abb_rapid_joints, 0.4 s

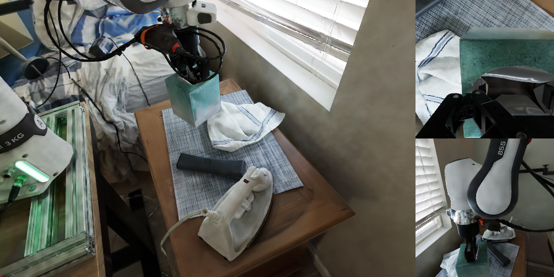R joints 1 11 7 -150 -7 160 -6, 422 69 169, -2 -1 -100, -37 93 0, 62. Camera 273 -488 551, 19 65 -74, 91 -40 -12
MoveAbsJ [1.4,11.4,6.9,-150.0,-6.8,160.5,-6.4], vmax, fine, tool0;
g_MoveTo 61.6;

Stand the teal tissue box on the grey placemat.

MoveAbsJ [5.9,5.7,8.1,-159.5,-4.9,165.2,6.3], vmax, fine, tool0;
g_MoveTo 62.0;
